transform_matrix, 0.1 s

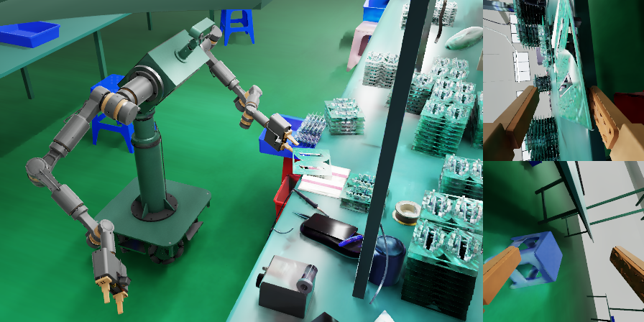R 512 -984 9, 60 -77 -22, -14 -37 92, 72. L 762 -32 48, 87 -43 -25, -22 11 -97, 37. Base. Camera 1191 -1689 1099, -31 77 -55, 93 37 0
right matrix: 0.789 -0.136 0.599 0.512 0.521 -0.369 -0.770 -0.984 0.326 0.919 -0.220 0.009; gripper: 0.072
left matrix: -0.440 -0.223 0.870 0.762 -0.898 0.105 -0.427 -0.032 0.004 -0.969 -0.247 0.048; gripper: 0.037
base: 0.000 0.000 0.000

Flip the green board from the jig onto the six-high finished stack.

right matrix: 0.789 -0.136 0.599 0.512 0.521 -0.369 -0.770 -0.984 0.326 0.919 -0.221 0.009
left matrix: -0.440 -0.240 0.865 0.761 -0.898 0.113 -0.425 -0.033 0.005 -0.964 -0.265 0.049; gripper: 0.014
